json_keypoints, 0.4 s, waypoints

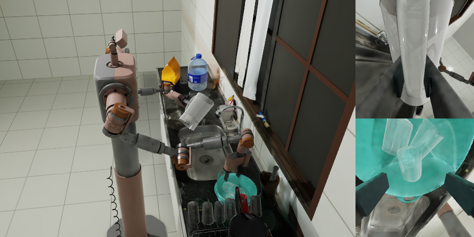R 571 -395 240, -16 0 -99, -91 -39 14, 78. L 471 324 264, 49 -86 15, -55 -16 82, 20. Camera 111 -1550 1445, 12 82 -56, 99 -14 0
{"right": {"points": [589.8, -395.6, 358.9, 615.6, -375.9, 233.5, 526.6, -414.3, 247.3]}, "left": {"points": [412.2, 426.9, 245.1, 460.0, 320.6, 279.9, 481.7, 327.1, 247.4]}}

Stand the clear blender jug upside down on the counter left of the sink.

{"right": {"points": [590.8, -396.3, 361.4, 617.3, -376.3, 236.1, 528.2, -414.9, 249.5]}, "left": {"points": [404.0, 454.3, 240.4, 479.8, 366.3, 272.5, 482.9, 364.1, 252.8]}}
